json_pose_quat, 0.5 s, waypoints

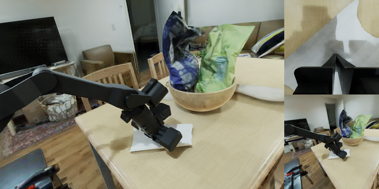R 545 -36 16, 45 1 -89, 0 -100 -1, 0. Camera 253 -375 409, 52 74 -42, 76 -63 -16
{"arm": {"position": [0.545, -0.036, 0.016], "rotation": [0.006, -0.973, 0.003, -0.232], "gripper": 0.000}}

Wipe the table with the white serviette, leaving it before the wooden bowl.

{"arm": {"position": [0.540, -0.067, 0.013], "rotation": [-0.001, -0.974, 0.000, -0.226]}}
